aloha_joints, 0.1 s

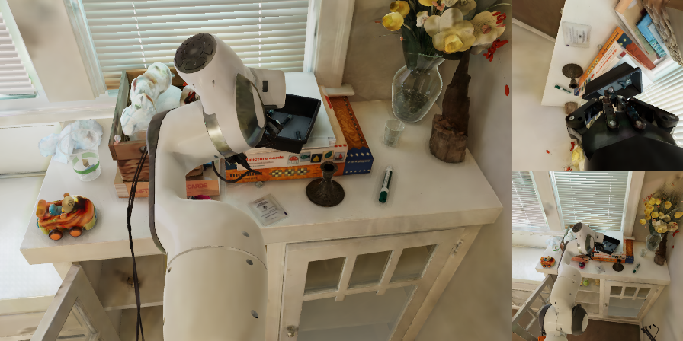R joints 4 26 -25 -65 -14 120 59, 755 -274 590, 37 -48 -79, 90 39 19, 13. Camera 84 -11 1170, 67 -23 -71, -33 -94 0
[0.064, 0.446, -0.432, -1.131, -0.238, 2.088, 1.030, 0.15]

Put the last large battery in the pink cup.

[0.154, 0.313, -0.452, -1.309, -0.263, 2.035, 1.312, 0.00]
